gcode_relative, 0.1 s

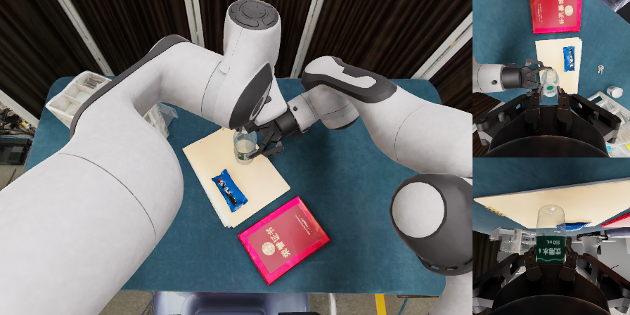R 563 -63 95, -39 85 -35, -91 -42 0, 56. L 562 -56 238, 2 0 -100, -48 88 0, 30. Camera 237 -28 856, 35 -1 -93, -2 -100 0

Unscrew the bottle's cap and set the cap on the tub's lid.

T1 G91 G1 X0.0 Y0.0 Z0.0 A0.0 B0.0 C0.0 S15.8
T2 G91 G1 X-0.1 Y0.0 Z0.7 A-0.1 B-0.1 C11.4 S0.2
